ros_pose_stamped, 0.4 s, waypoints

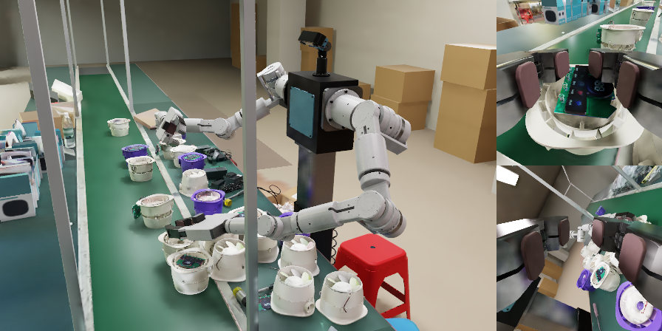R 550 -224 361, 0 100 0, 51 0 -86, 43. L 657 127 122, 51 -80 -32, -85 -53 -3, 31. Camera 901 1618 908, -32 -88 -34, -94 34 0
right_pose: {position: {x: 0.5505, y: -0.2240, z: 0.3609}, orientation: {x: -0.682, y: -0.185, z: -0.187, w: 0.682}}
right_gripper: {position: 0.0432}
left_pose: {position: {x: 0.6567, y: 0.1266, z: 0.1220}, orientation: {x: 0.706, y: -0.404, z: 0.515, w: 0.272}}
left_gripper: {position: 0.0310}

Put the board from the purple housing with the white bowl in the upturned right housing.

right_pose: {position: {x: 0.5502, y: -0.2237, z: 0.3608}, orientation: {x: -0.682, y: -0.185, z: -0.187, w: 0.682}}
right_gripper: {position: 0.0464}
left_pose: {position: {x: 0.6562, y: 0.1266, z: 0.1117}, orientation: {x: 0.702, y: -0.404, z: 0.518, w: 0.274}}
left_gripper: {position: 0.0309}
